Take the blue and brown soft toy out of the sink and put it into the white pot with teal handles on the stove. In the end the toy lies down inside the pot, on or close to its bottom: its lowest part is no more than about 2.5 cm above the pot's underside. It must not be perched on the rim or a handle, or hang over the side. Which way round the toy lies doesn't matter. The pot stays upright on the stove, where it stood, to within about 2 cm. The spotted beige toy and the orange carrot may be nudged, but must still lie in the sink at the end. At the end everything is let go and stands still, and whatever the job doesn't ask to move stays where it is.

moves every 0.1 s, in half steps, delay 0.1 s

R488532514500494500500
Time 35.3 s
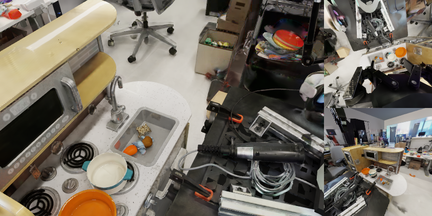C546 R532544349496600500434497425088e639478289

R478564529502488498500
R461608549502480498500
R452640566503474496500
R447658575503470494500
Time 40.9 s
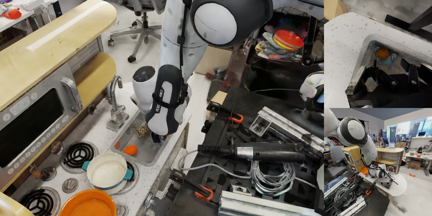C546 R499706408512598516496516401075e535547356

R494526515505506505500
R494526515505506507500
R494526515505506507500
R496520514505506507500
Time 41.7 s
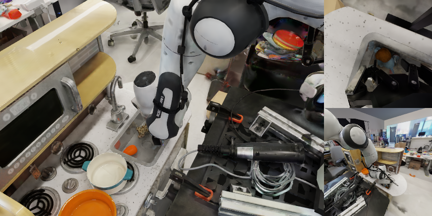C546 R499710409512598516497517401075e535552356

R495504509505506507500
R497504508503506505500
R497504504
hold
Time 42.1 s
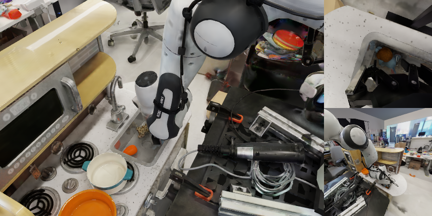C546 R499711410510598517493518402075e535552356

hold
hold
hold
hold
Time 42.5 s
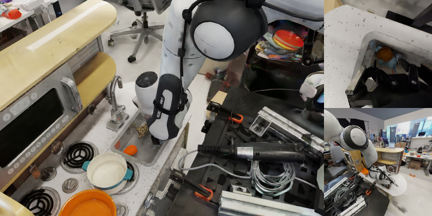C546 R498711410510598517493518402075e535553356

hold
hold
hold
hold
R502500498500500498460
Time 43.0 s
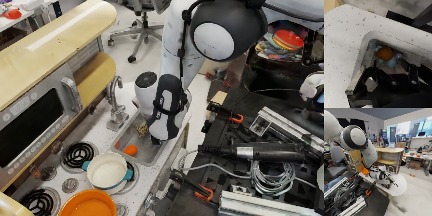C546 R498711410510598518493518402075e535553356

R502498498500500498460
R502498498500500500460
R502498498500500500460
R502498498500500500460
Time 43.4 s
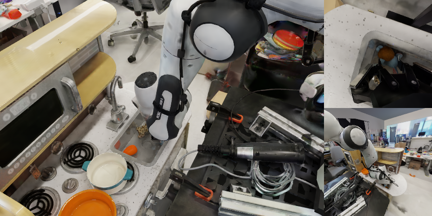C546 R498711410510598518493519402044e535553356

R502500498500500500460
R502500498500500500460
R502500498500500500460
R501476494500500500460
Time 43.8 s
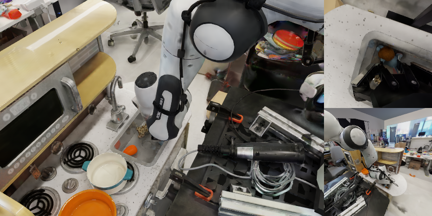C546 R498711410510598518493519402042e534552356

R497452492
R496412487498506502490
R492376485495512505490
R496342483492524511490
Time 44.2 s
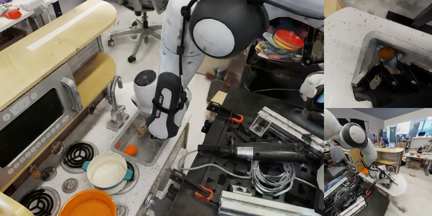C546 R497705410510598518491519402042e535546355

R501322480487534516490
R494320459485540520490
R487324439481542521490
R467350408481542521490
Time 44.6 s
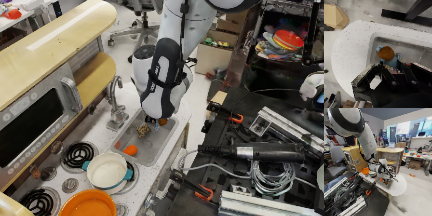C546 R494683410503599514471515405042e537528355

R450374384481542521490
R435410363481542521490
R426438356483542520490
R420462359487540520490
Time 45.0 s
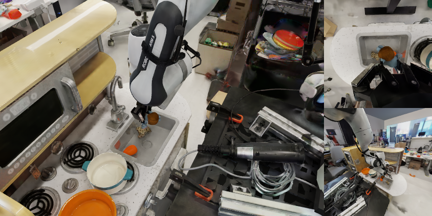C546 R484669393494600505450502414042e540514351

R415478364489536519490
R411486366494524513490
R404488367497514510490
R405490377499506506490
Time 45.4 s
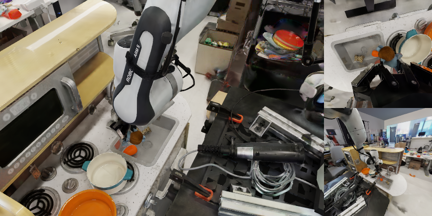C546 R471668372488599502438494422041e536512342

R405494389
R417496417
R430502437
R454504469
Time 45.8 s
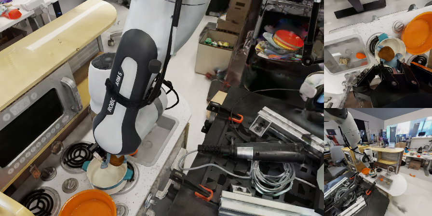C546 R459667354486599502437493423041e532513332

R473504494
R485502508
R490500513
R493498509
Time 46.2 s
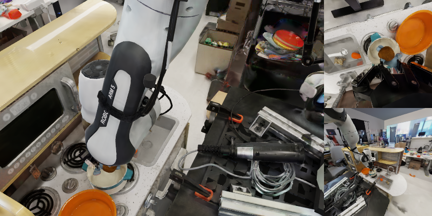C546 R457667352486599503437493423041e530514329

R491498505
R492498503
R494500501
hold
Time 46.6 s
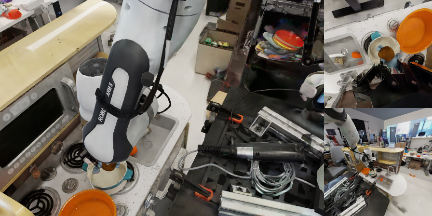C546 R456667353486599503437493423041e530514329

hold
hold
hold
hold
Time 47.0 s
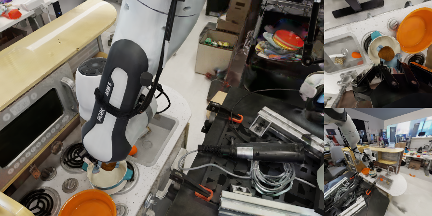C546 R456667353487599503436494423041e530515329

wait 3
R498522498
R496546499
R496544501
R493554503
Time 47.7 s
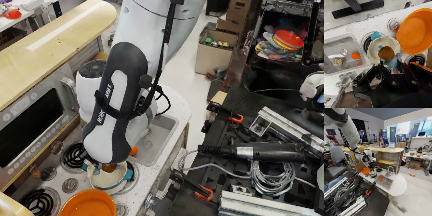C546 R456671352488599502437493423041e529517330

R492554503
R490552503
R489538504
R489534504
